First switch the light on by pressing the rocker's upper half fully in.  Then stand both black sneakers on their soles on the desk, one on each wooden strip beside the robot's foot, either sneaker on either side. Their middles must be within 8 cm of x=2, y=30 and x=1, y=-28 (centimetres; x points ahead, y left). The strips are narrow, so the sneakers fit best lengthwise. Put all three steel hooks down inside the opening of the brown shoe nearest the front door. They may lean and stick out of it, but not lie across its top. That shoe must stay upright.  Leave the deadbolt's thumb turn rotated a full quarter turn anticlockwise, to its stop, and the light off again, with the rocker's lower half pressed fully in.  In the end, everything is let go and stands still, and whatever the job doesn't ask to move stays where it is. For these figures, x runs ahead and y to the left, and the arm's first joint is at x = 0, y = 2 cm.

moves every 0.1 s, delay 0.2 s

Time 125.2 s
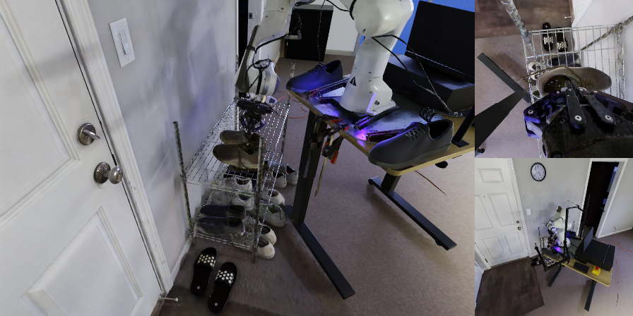C538 R513684521482596479408492539005e561528552

R503495499
R503495500
R502495500
R501495500
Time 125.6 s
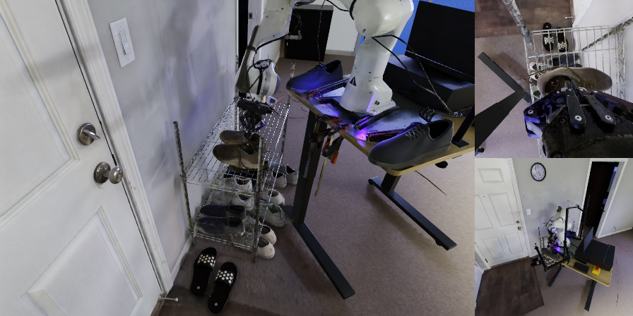C538 R514684521482596479408492538005e561528552

R499495500
R499496500
R499497500
hold
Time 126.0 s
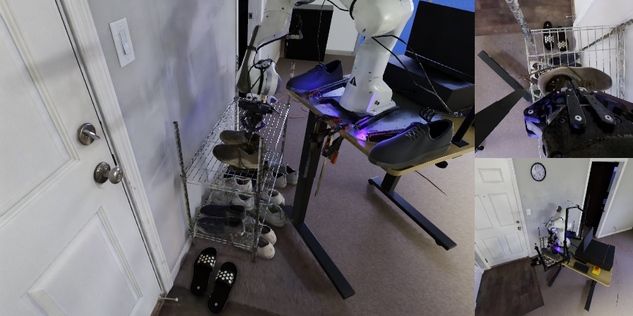C538 R515684521483596480408491537005e561527552

hold
hold
hold
R500504500499501500495
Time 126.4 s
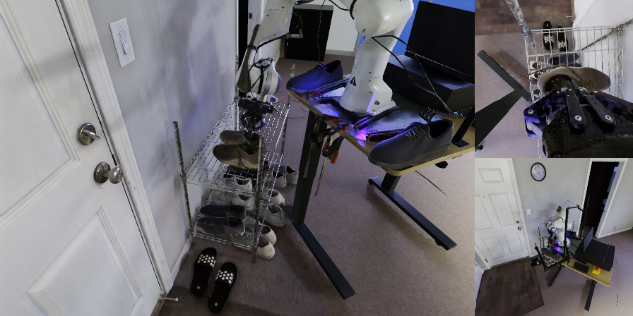C538 R514683521482596480407491537005e562527552

R499507500
R499508500499502501495
R499511500e503515509
R499514499
R499515499
R499516499
R498517499
R496517500
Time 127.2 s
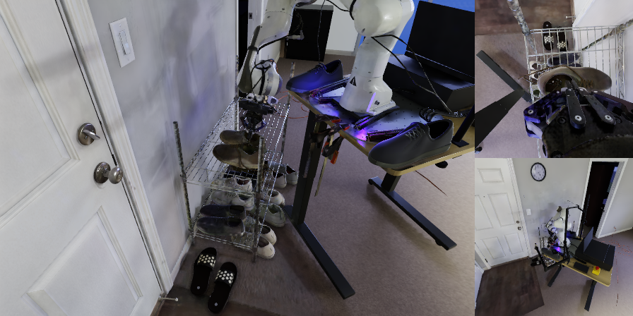C538 R515684521482596479407490537005e562528554

R495518501
R495519502
R495519503
R496520503
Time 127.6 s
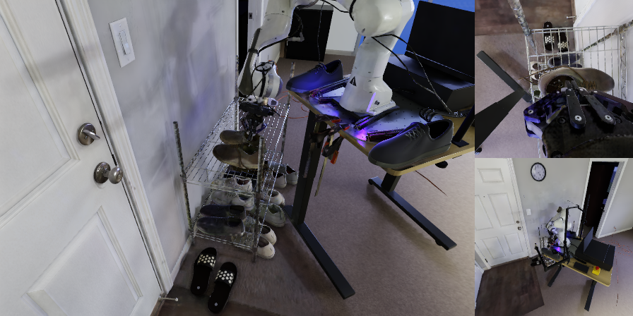C538 R515686520482596479407491537005e562531554

R497520504
R497520504
R497520504
R497520503
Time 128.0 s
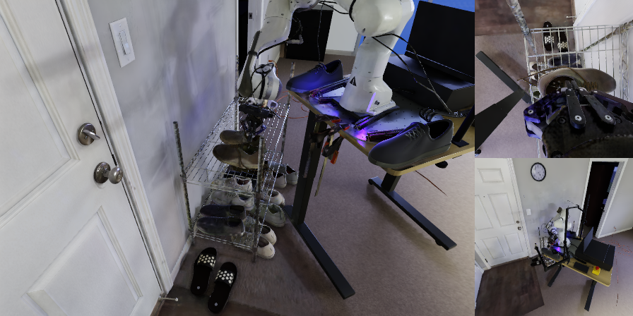C538 R515689520482596479408491537005e562533555

R497520503
R498520503
R498521504
R498520504
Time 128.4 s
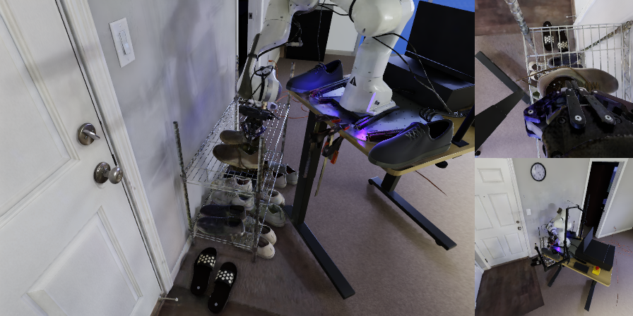C538 R515691520482596479408491537005e562536555

R498521504
R498521504
R498521503
R498521503
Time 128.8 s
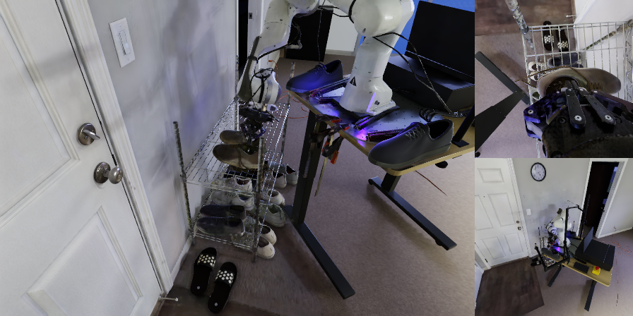C538 R514693520481596479408491538005e562538555

R499522503
R499521503
R499522504
R499522504
